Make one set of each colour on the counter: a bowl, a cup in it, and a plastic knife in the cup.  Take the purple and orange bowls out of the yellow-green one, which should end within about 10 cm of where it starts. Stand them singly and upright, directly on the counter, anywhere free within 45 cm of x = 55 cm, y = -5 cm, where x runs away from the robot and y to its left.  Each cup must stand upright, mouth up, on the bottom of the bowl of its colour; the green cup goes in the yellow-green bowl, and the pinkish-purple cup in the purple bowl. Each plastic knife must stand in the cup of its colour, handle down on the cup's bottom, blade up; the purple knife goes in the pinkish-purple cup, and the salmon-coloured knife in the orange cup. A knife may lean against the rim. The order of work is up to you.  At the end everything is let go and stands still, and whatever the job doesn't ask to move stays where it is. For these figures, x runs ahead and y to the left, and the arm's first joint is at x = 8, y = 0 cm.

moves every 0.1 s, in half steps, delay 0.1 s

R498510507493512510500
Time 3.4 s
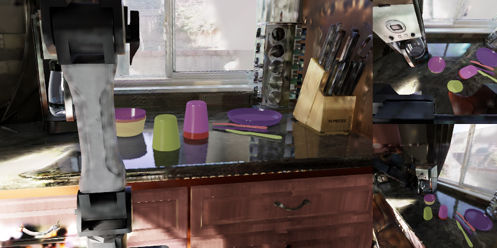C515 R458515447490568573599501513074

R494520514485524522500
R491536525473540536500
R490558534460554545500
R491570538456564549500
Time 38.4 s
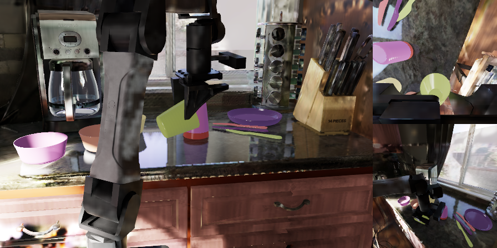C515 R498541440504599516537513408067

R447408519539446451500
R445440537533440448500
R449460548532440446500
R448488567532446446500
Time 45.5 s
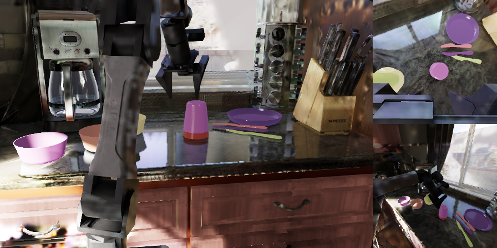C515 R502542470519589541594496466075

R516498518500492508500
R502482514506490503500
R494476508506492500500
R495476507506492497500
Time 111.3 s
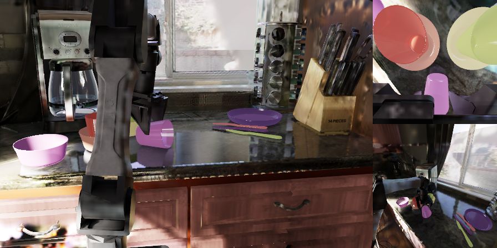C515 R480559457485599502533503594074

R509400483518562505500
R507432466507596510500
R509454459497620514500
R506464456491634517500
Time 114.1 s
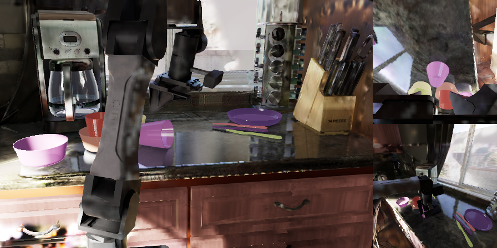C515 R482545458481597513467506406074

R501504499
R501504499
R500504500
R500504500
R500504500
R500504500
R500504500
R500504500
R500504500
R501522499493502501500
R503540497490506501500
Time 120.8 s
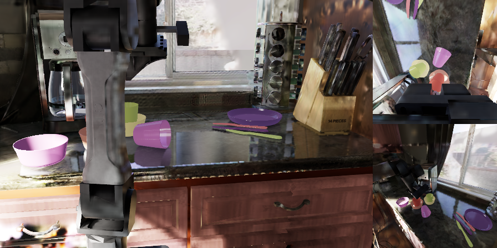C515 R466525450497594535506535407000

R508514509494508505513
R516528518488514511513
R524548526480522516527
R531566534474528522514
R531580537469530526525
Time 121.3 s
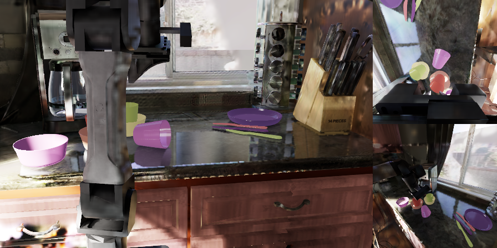C515 R468527451497595532500532405027

R530580535469532529515
R530576532469534529524
R530574529471534530514
R527566527475532526519
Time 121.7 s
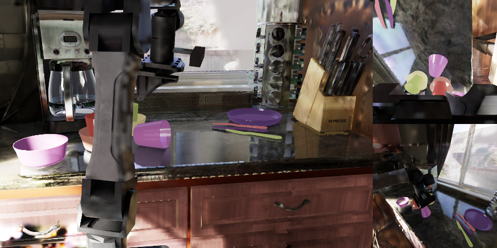C515 R474537456491598519482517403061

R523560522476530525509
R511542517485520519506
R505528514491512514500
R500520511494508511500
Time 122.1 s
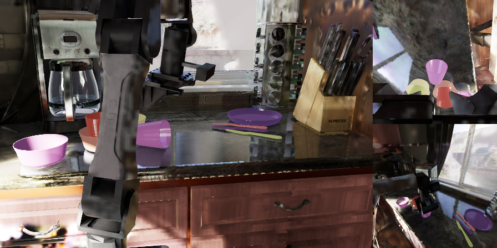C515 R478544458485598512470507405075

R500520508493506510500
R500522508493506510500
R500524508494504508500
R501522504493504507500
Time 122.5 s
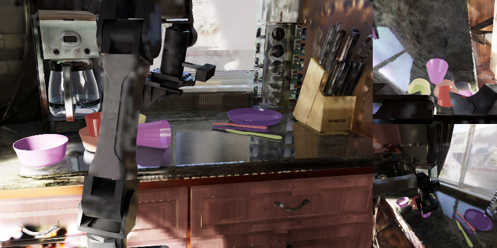C515 R478544458483598512468506405075

R501514501496502504500
R500508500
hold
hold
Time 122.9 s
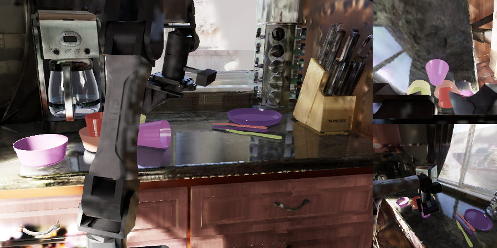C515 R478546459481598510467503406075

hold
R500504497
R500504497
hold
R500504497
R500504497
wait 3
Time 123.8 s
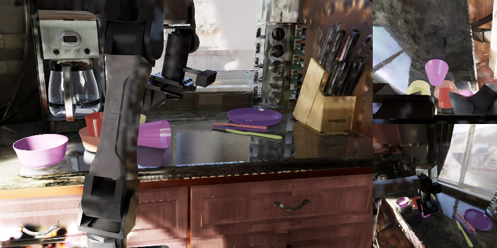C515 R478546459481598509467502406075

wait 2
R503516500497502500500
R506532500
R506546497493502501500
R506550495493504501500
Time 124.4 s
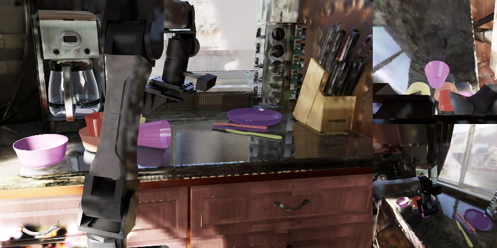C515 R478550459481598508467502406075

R506548497494502500500
R503546497
R503540497
R503538497
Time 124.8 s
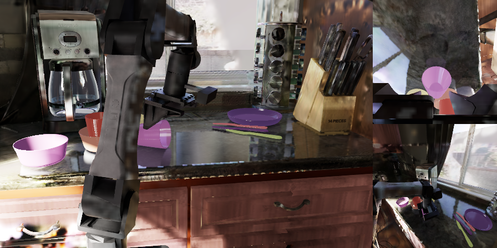C515 R478557459480598507466500406075

R503534497
R503530497
R503520497
R503510497
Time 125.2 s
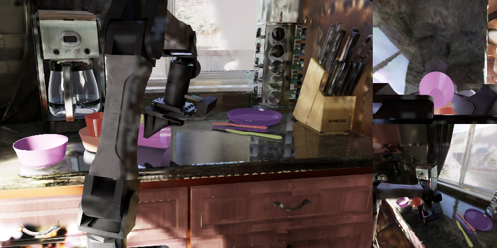C515 R478563458480598506466499406075

R503502500
R504502502
R503502500
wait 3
R503502500499502499492
R503500500500502500492
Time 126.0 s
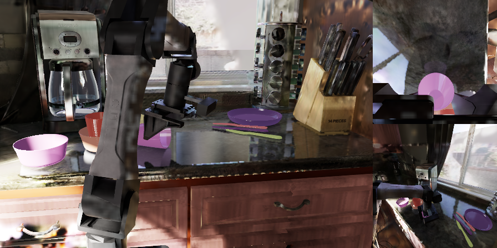C515 R478564458480598506466499406072

R501500499500500500483
R501500499500500500492
R501500499500500500483
R500500500500500500492
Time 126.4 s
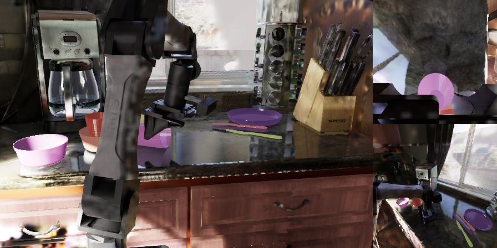C515 R479564458481598506466499406068

R500500500500500500492
R501500499500500500492
hold
R500488500497500494490
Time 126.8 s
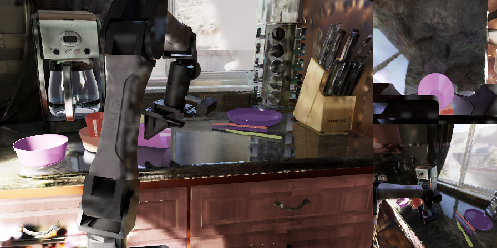C515 R479564458481598506466499406068

R500474500495500488490
R501462504496500484490
R502452514499500482490
R498452518502498482490
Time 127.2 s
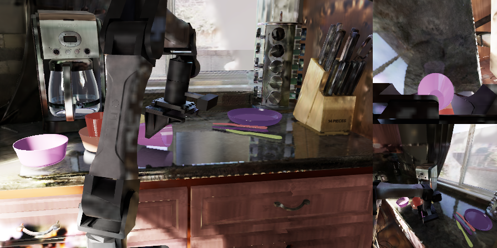C515 R480562456485599502464496407068

R495454515501498483490
R495468515502498487490
R497480517503498492490
R495486515
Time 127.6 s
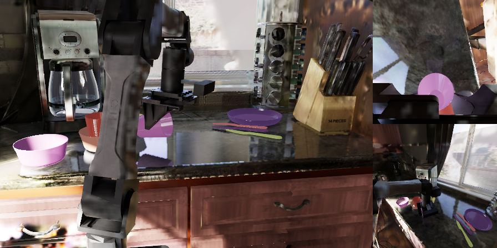C515 R480557457492600500464498407068

R494488514
R492484512
R491484514
R491486511
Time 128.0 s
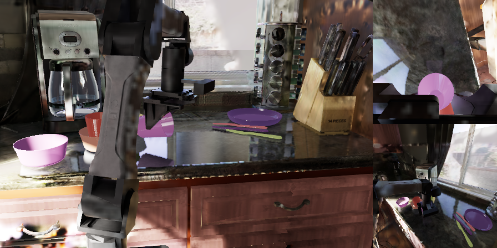C515 R480556458494600500464498407068

R494492505
R497498503
hold
hold
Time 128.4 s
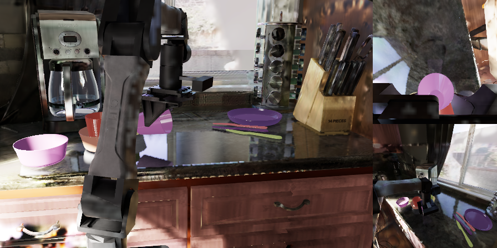C515 R479555459494600502465499406068

hold
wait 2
R498474486506500500490
R497452473513500499490
R488416451524492497490
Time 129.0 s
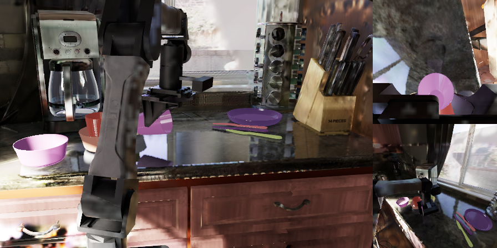C515 R479555458494600501465499406068

R476384430534484496490
R457374418541466492490
R440386414543450488490
R427416418535434482490
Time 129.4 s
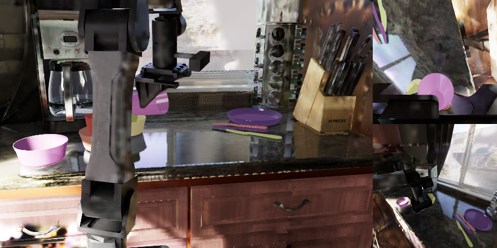C515 R476537450498598519473518406068

R421438429531422477490
R426456443527418473490
R435466451528416469490
R442476461530418464490
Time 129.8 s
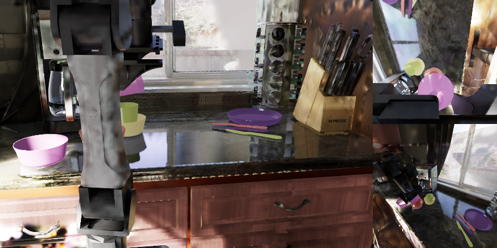C515 R462524441497593536512537408068

R448484464530418462490
R449498471531420460490
R451508480533422459490
R452518487536424459490
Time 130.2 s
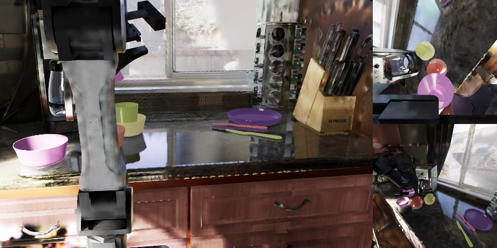C515 R450520438492585551554547430068

R452524490537424458490
R451532491539428456490
R449538492541428456490
R447546492547432457490
